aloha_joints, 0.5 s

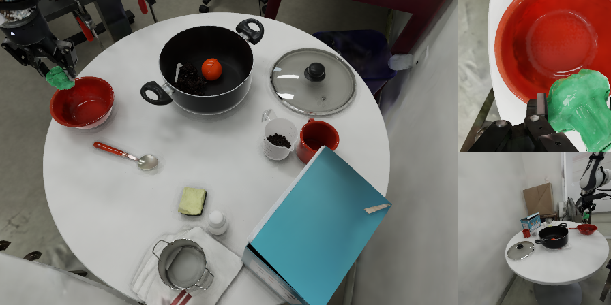R joints -30 28 1 -129 -7 158 18, 470 -262 168, -1 -2 -100, 66 75 -2, 52. Camera 1065 -239 674, -36 28 -89, 61 79 0
[-0.529, 0.480, 0.011, -2.256, -0.125, 2.759, 0.317, 0.59]

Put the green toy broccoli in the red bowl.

[-0.560, 0.791, 0.020, -2.104, -0.122, 2.913, 0.276, 0.14]
